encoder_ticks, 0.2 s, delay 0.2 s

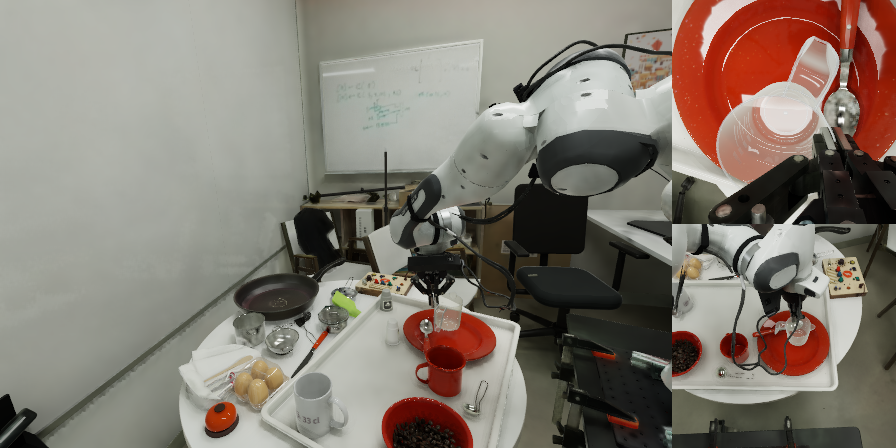R joints 44 57 -59 -118 62 128 24, 523 -151 110, -9 -3 -100, 96 25 -9, 4. Camera 315 732 595, 50 -83 -26, -86 -51 -5
2550,2695,1372,707,2757,3505,2317,4

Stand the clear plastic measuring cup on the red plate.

2551,2686,1375,699,2758,3508,2314,0
